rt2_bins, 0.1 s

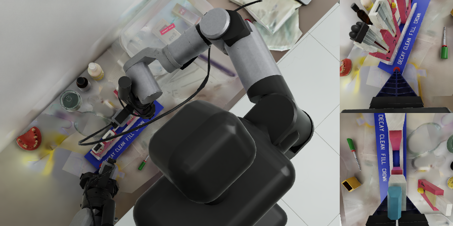R 331 -44 45, -2 24 -97, 100 8 0, 6. L 274 168 28, 51 -44 -74, -83 -46 -30, 0. Camera 55 67 1439, 14 -13 -98, -69 -72 0

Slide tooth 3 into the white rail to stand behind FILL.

0 129 133 129 128 127 128 242 128 128 128 128 128 128 255
